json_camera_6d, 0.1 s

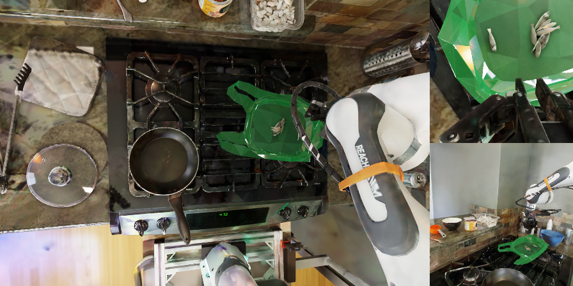R 293 -83 684, -24 -2 97, -88 -42 -22, 20. Camera 770, 21 1 -98
{"arm": {"position": [0.293, -0.083, 0.684], "rotation": [-0.409, 0.908, -0.085, -0.882, -0.418, -0.220], "gripper": 0.020}}

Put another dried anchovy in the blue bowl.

{"arm": {"position": [0.279, -0.089, 0.688], "rotation": [-0.426, 0.901, -0.084, -0.880, -0.434, -0.192], "gripper": 0.020}}
